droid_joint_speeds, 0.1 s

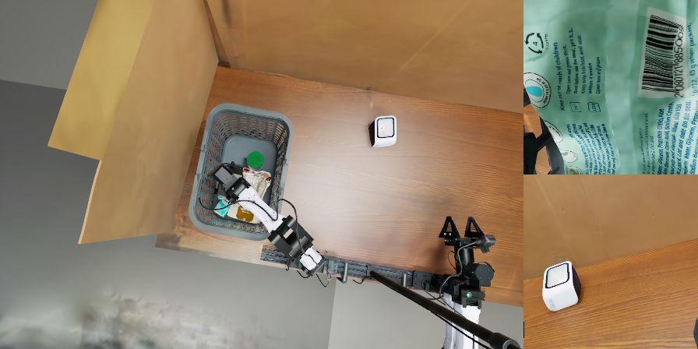R joints 4 0 0 -3 -4 18, 243 -219 194, 99 15 -3, 13 -93 -34, 99. L joints 56 117 84 -42 -10 57, 228 629 65, 1 33 -94, 2 -94 -33, 79. Camera 129 475 1315, 14 2 -99, 16 -99 0

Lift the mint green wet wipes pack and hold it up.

[0.00, 0.00, 0.00, 0.00, 0.00, 0.00, 0.00, 0.00, 0.01, 0.03, 0.00, 0.00, 0.00, 0.26]
